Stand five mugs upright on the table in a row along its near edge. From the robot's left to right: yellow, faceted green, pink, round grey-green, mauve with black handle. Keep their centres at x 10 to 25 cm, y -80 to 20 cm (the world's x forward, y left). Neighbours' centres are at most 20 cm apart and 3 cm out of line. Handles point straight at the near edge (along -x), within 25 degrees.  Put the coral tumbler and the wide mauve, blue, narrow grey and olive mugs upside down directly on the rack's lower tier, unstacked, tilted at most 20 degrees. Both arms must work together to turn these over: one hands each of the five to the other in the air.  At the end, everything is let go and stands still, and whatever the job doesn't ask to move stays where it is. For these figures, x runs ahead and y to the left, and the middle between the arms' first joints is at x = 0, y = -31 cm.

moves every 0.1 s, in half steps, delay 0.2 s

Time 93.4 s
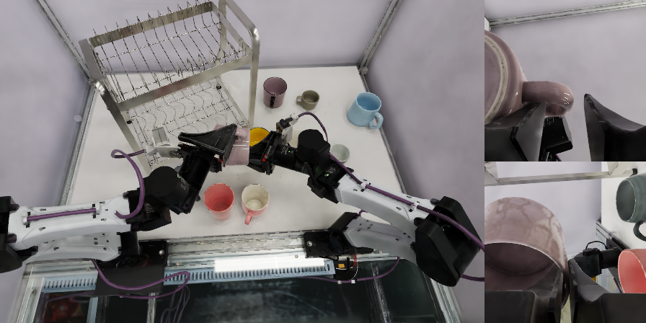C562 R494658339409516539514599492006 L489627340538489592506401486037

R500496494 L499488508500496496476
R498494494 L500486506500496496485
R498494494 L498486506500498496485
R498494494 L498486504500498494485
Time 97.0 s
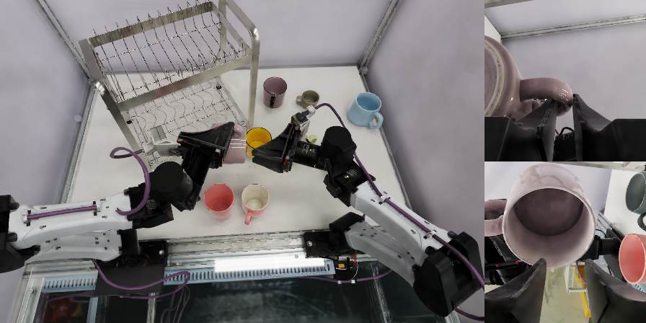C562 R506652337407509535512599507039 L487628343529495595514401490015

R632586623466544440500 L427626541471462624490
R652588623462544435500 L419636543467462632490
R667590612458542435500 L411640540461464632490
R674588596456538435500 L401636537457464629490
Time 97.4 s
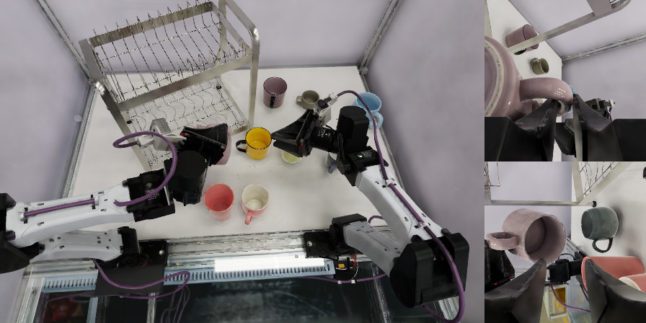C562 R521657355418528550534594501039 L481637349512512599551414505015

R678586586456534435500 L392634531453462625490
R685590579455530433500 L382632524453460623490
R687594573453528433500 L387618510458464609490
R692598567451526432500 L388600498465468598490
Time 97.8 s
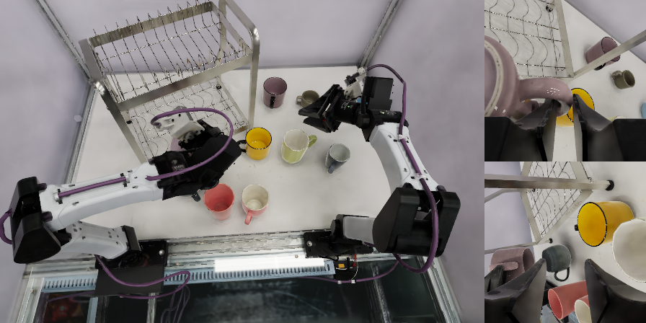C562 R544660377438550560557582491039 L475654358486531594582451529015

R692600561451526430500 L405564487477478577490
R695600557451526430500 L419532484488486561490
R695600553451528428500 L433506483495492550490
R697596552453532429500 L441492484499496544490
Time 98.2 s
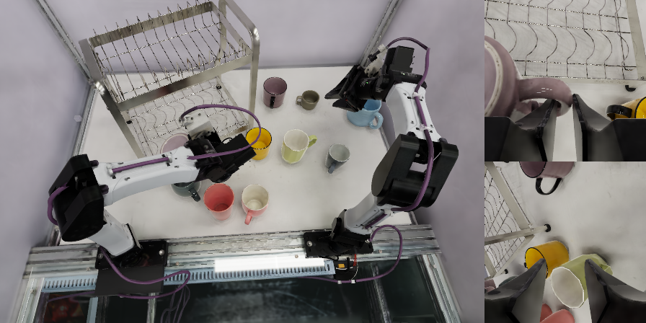C562 R568665396461568562577561482039 L468671361464540584588483545015

R682588541456534435500 L445490486499496542490
R669580528460534443500 L445490486499496544490
R632570505465532459500 L445490486499496544490
R605560489468530474500 L445490486499496544490
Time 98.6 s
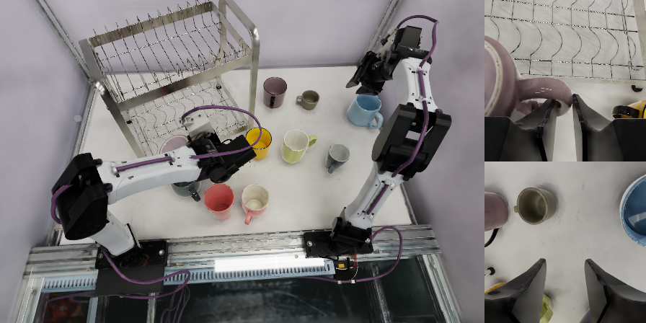C562 R590672414488578561590534474039 L468672361463541584587484546015

R574556467467528484500 L443492486499498544490
R559550458469526490500 L447492486499498542490
R548552449468524494500 L453494487497498538490
R544552447468522496500 L457498485496498532490
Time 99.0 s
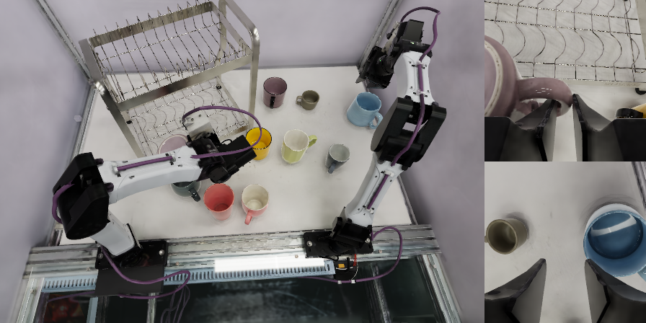C562 R599674421500579562593523471039 L467671361461538584587487547015

R544552449468522498500 L465502486494500526490
R542552449468522498500 L475504488495500520490
R537550450470522498500 L485504491495500512490
R527540458474518498500 L494500496
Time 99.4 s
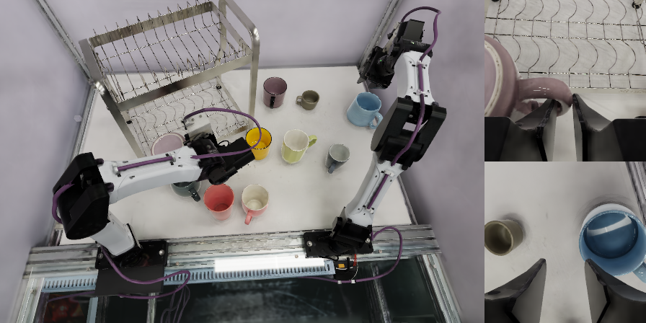C562 R600675420502580560593521469039 L463670360456534583588497548015

R512526467482512499500
R502514478488506499500
R499506488494502502500 L504500500
R496502494 L504500500
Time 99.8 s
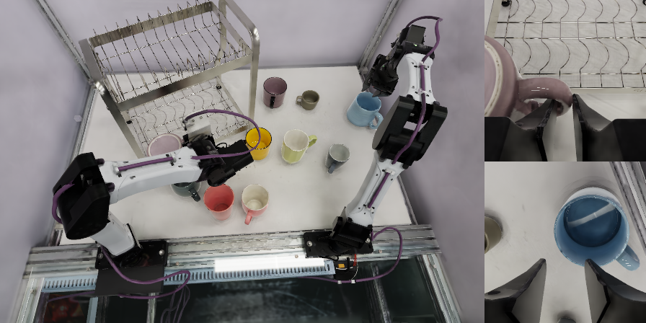C562 R605680416507586551590516460039 L461670360454533583588502548015

R496500500 L504500500
L504500500
R498498504 L504500500
R498498504 L504500500
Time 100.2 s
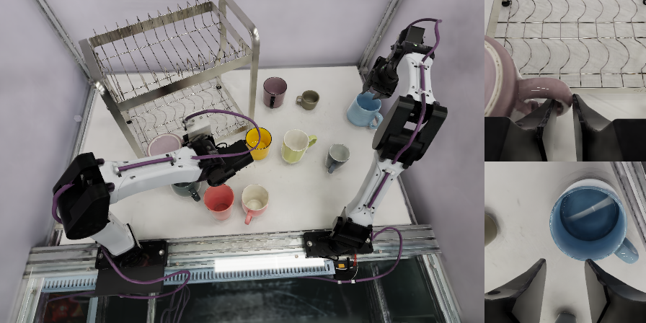C562 R605680414507587549590515459039 L461670360454533583588502548015

R498498504 L504500500
R498498504 L504500500
R500498504
R500498504
R500498504
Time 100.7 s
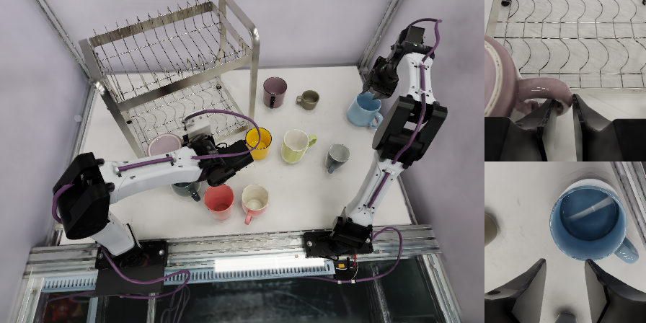C562 R605680414507587549590515459039 L461670360454533583588501548015

R502498504
R501500516504502496500 L503498508502502498490
R502504528509506493500 L505496514504502500490
R497516544513508491500 L504496522506504502490
R492526558515508489500 L498496528506504506490
R482546557511506491500 L487496537505502510490
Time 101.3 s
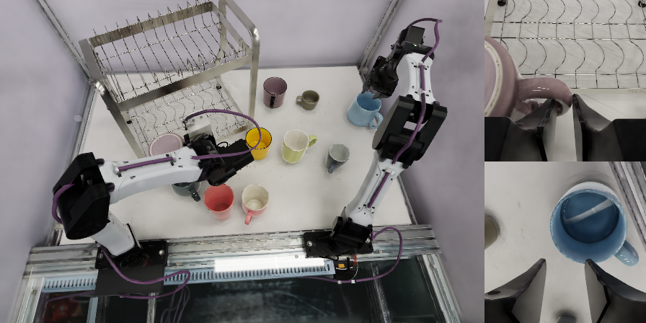C562 R605680416509586550589516458039 L462670360456533583588499547015

R476566551507506492500 L485488543507502511490
R482578531502504494500 L485484545511502509490
R489580517502502496500 L487480543511504509490
R497572508 L489476543514504507490
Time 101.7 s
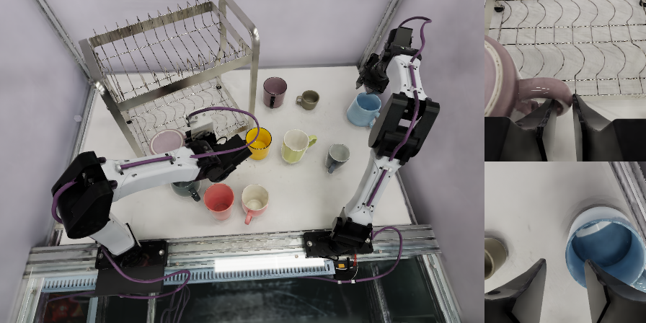C562 R602685424512582555589515458039 L461673365455531584589504546015

R500564506 L491472543514504505490
R500554504502502496500 L491472543516502503490
R500546502 L491474541516502503490
R498534500498502498500 L489476541516502501490
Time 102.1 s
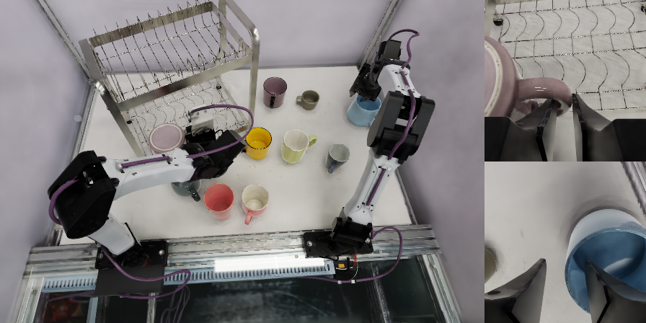C562 R601695424512583555589515458039 L459674370456527586590509544015

R496526494 L489478541516504501490
R496522494 L489482543516504501490
R497518492 L491486545516506499490
R497518492494502498462 L493490548516508499490
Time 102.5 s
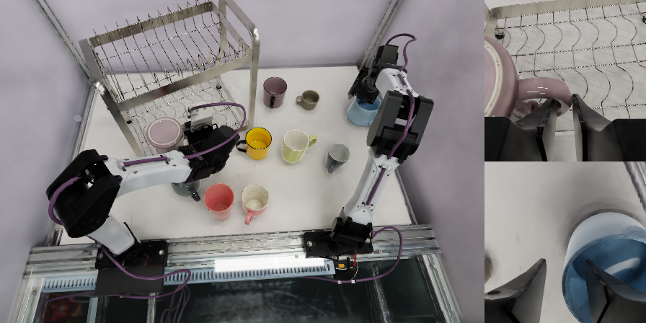C562 R602699424512582556590515458039 L457673375455522587589511544015

R497516492494502498462 L494498552514510499490
R495518490494502500476 L494504558514512499490
R495518490494502500494 L496506564514516499490
R493508485492500501494 L491508576512522497490
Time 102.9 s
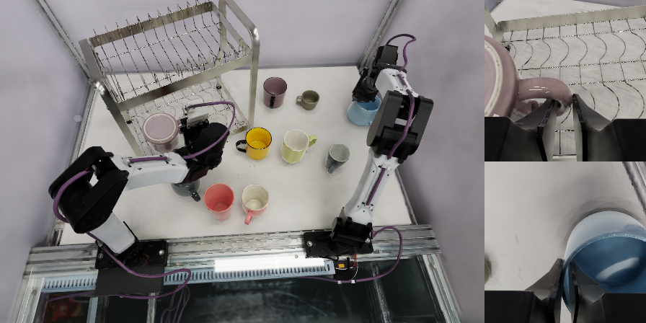C562 R602699424513582555589515457007 L452674379452515587588512546015

R493498483492500501494 L488510583510524497490
R493476481490500501494 L484514593505526492490
R493454481490500501494 L481520599499526490490
R493438485494500502495 L483514603495526486490
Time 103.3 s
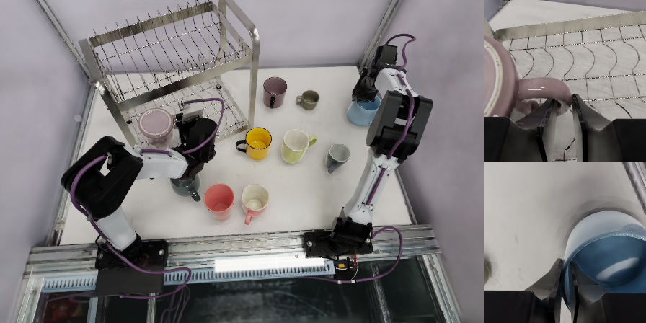C562 R602699424514582555589514457007 L446679388451514586587515547015

R496422498 L486502611493526481490
R501420510508500497495 L486494611494524478490
R503422520514500495495 L487494607494522476490
R503438520514500495495 L490502592496518478490
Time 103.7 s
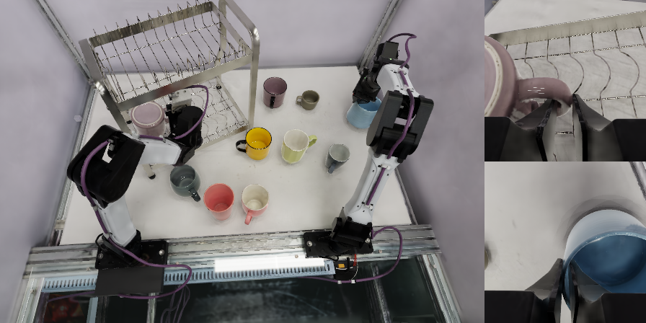C562 R601696421512587549589513456007 L436685400452521585588517545015

R503446516512498495495 L495506580499518480490
R503446518512498495495 L506502563505516482490
R503444518514498495495 L512492555513516485490
R503444520514500495495 L521480546515514487490
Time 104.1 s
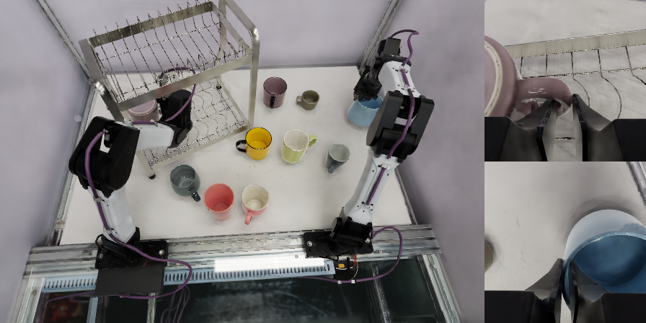C562 R601694421512587549589513455007 L429688410453531583588516545015

R503446520514500495495 L523474540517514487490
R503448518514500495495 L521470538519514487490
R503458514512500495495 L522470536517514487490
R502468506508500497495 L522470536517514487490
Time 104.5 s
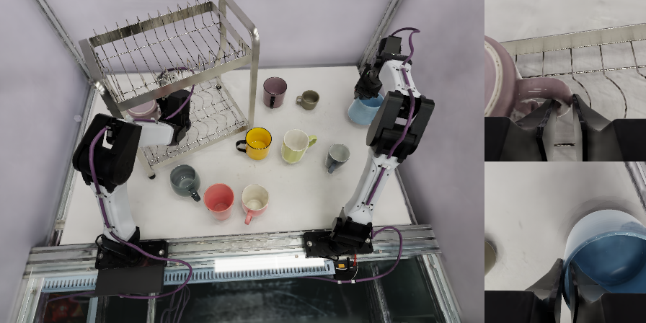C562 R601692422512586550589513456006 L428692412453533582588516544015

R504472504506500496495 L522470536517514487490
R504472504506500496495 L522470536517514487490
R504472504506500496495 L522470536517514487490
R504476502506500498495 L522470534517512489490
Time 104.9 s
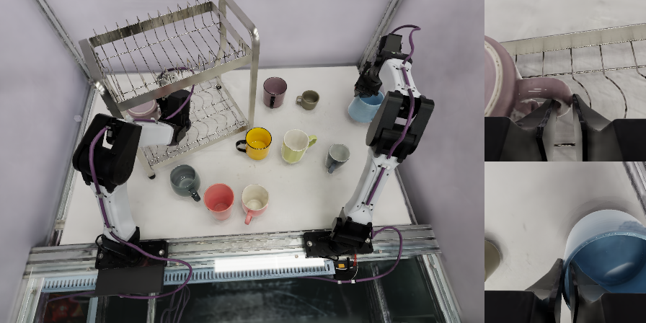C562 R601691423512585551589513456006 L428692412454533582589516544015

R504484502 L520470527517510491490
R504494502 L519472521515508493490
R502504502 L513474515512506495490
R502510500 L507480511510502497490
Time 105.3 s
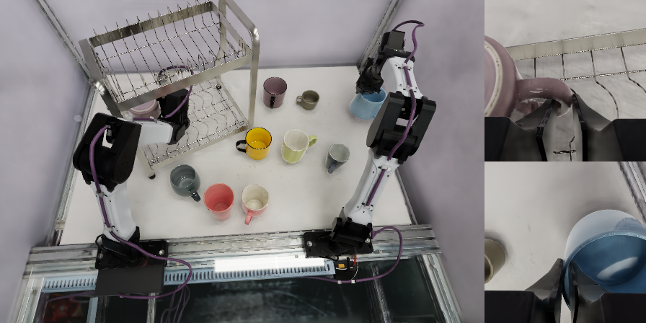C562 R601687423513583554589514457006 L430691414458532585591512540015

R502510500 L504486506506500498490
R502510500 L500492502
R502510500 L500496500
R502510500
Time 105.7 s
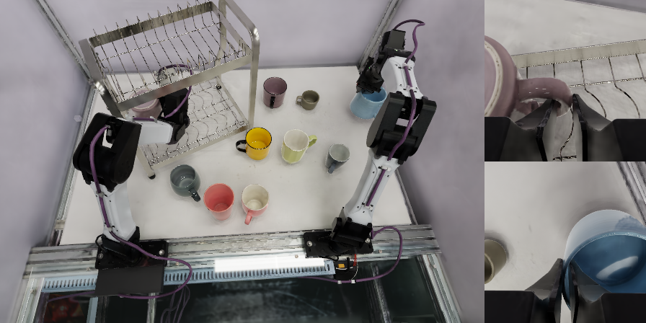C562 R601687424513583554589514457006 L431688416460529587592508539015

R502510500 L498500496
R502508500
R500508500
R500510500
R498508500
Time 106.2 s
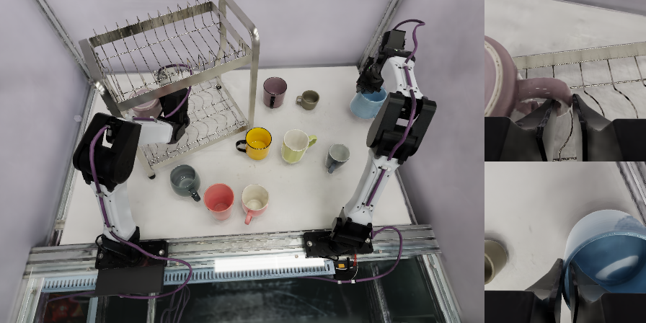C562 R601686424513583555589514457006 L431688416460529587592508539015

R500510498
R500508498
R500510498
R498510498
R498508498
R498508498
R498510498
R498508498 L500502500
R500508498 L500502502502500500490
R500508498 L500508502
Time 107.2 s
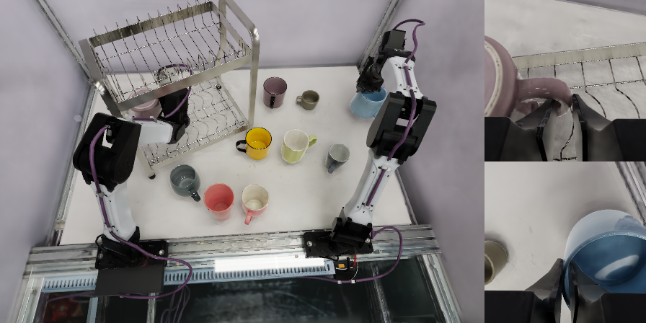C562 R601686424513583555589514457006 L431688416460529587591508540015

R500508498 L500514502
R498508498 L500522502
R498508498 L500528502500500500490
R498508498 L500534500
R500508498 L500538498496502502490
R500508498 L500532498
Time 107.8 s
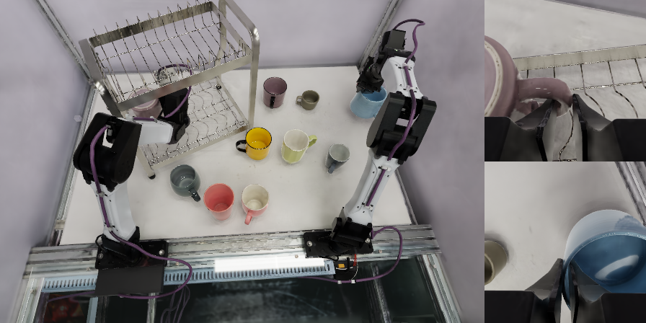C562 R601686424513583555589514457006 L431688416460528587591507540015

R500506498 L500528498
L500524498498502502516
L500524498498502502516
L500526498498502502515
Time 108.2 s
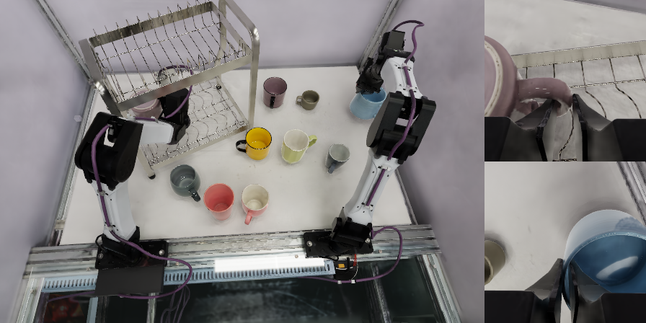C562 R601687424513583554589514457006 L431689416459529587591508540015

L502532496
L502536494492502499500
L501538492490502499500
L501536490490502499500
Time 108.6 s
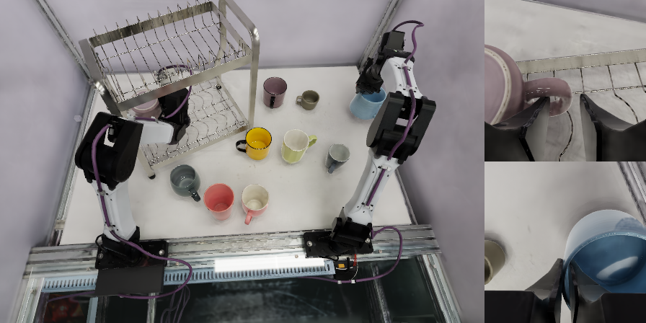C562 R601688424513583554589514457006 L431687417459526588591507540030

L501530490492502499500
L503522492494502500500
L502514496
L502506498
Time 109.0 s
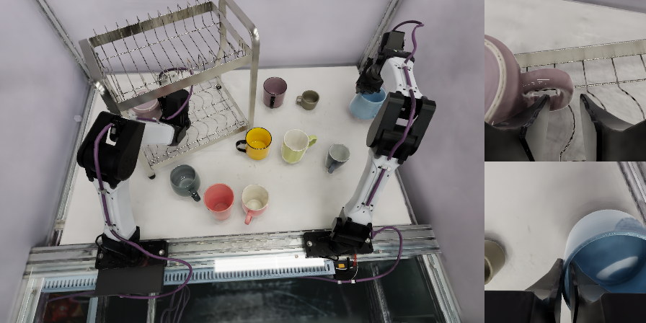C562 R601688424513583554589514457006 L430691416459528587591509540030

L503502492498500498500
L501500486498498498500
L506492476
L510484467
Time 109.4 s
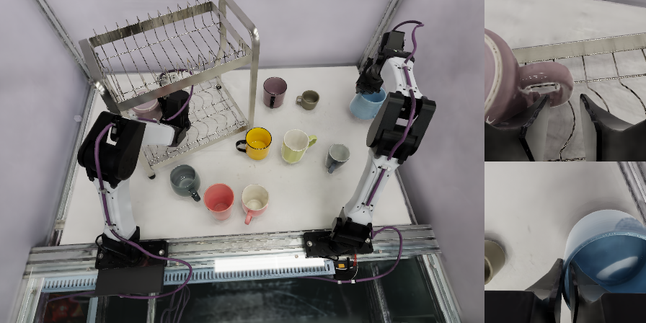C562 R601688424513583554589514457006 L430692416459529587591509540030

L513464455504496502500
L519436451514494505500
R498498502 L528410448528494504500
R496498502 L532398446538492505500
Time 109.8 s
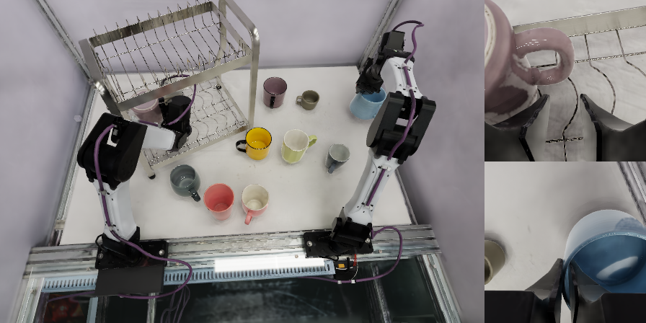C562 R601688424513583554589514457006 L432696411460532586592511538030

R482486499505498508495 L537406434540490505500
R468474496511496517495 L539414427538486505500
R435448478520492531495 L542430421528484502500
R410412464531490542495 L540440419518482497500
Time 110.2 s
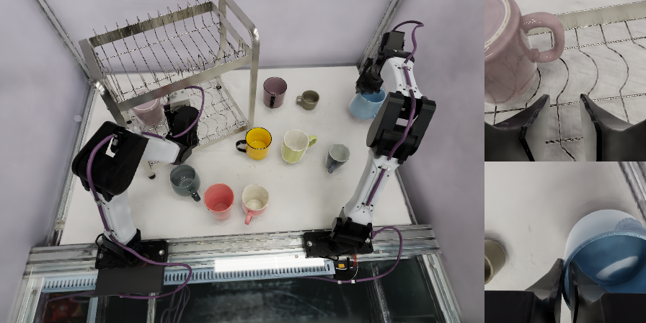C562 R600688424512583554589515458006 L439690401460523589592511538030

R386358442544492553495 L531448424510482495500
R370314439558492562495 L521458427503484492500
R362296434564494565495 L509472434494484494500
R356304430563494569495 L502482440490486495500
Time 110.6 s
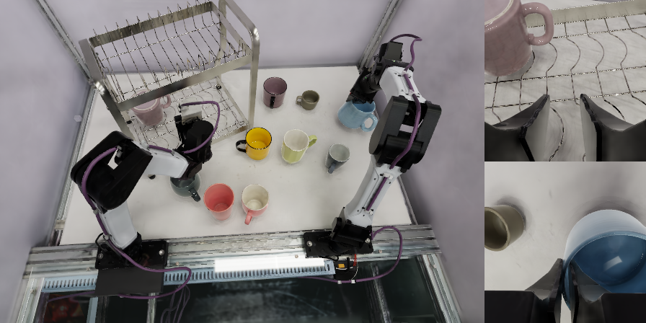C562 R589686414495582557586533461006 L449684390459516590591507540030

R353326424561492570495 L500486446488486495500
R351342420557488574495 L501480452488488493500
R349346417557484574495 L505472456491490491500
R351336420559482572495 L503468456491490491500
